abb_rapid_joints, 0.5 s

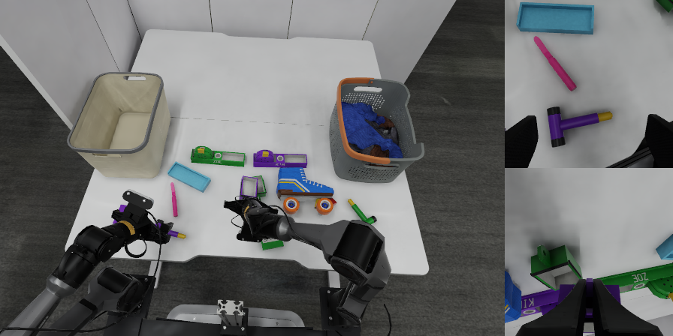R joints 60 103 -54 -61 31 -65, 279 -14 102, 58 17 -80, 2 97 23, 5. L joints -22 38 -27 1 49 -3, 173 237 192, 54 -21 -81, -37 -93 0, 82. Camera -98 -29 973, 51 1 -86, 5 -100 2
T_ROB_R: MoveAbsJ [59.9,102.8,-54.4,-60.8,30.7,-65.3], vmax, fine, tool0;
T_ROB_R: g_MoveTo 4.9;
T_ROB_L: MoveAbsJ [-21.8,37.7,-27.1,0.8,48.6,-2.6], vmax, fine, tool0;
T_ROB_L: g_MoveTo 81.9;

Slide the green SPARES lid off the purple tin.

T_ROB_R: MoveAbsJ [61.0,116.4,-60.5,-68.3,27.8,-75.9], vmax, fine, tool0;
T_ROB_R: g_MoveTo 0.0;
T_ROB_L: MoveAbsJ [-20.3,37.1,-27.3,-0.6,49.4,-0.9], vmax, fine, tool0;
T_ROB_L: g_MoveTo 82.2;
